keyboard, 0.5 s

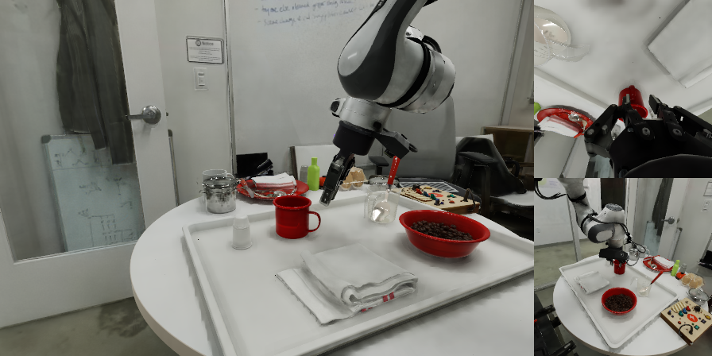R 130 200 601, -31 94 13, -44 -2 -90, 40. Camera 311, 0 25 97, 100 1 0

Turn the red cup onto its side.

> w1 x1
